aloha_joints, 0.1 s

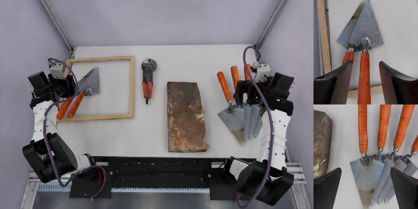R joints -24 65 60 -38 -26 -22, 309 -365 211, 77 16 -62, 20 -98 -1, 88. L joints 27 76 56 -17 27 18, 361 420 178, 83 -7 -55, -7 -100 1, 51. Camera -142 -19 964, 46 4 -88, 2 -100 -3
[0.477, 1.329, 0.979, -0.300, 0.463, 0.314, 0.58, -0.411, 1.135, 1.046, -0.666, -0.457, -0.388, 1.00]

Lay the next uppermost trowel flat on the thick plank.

[0.453, 1.361, 1.000, -0.333, 0.419, 0.336, 0.51, -0.416, 1.136, 1.049, -0.666, -0.454, -0.388, 1.00]
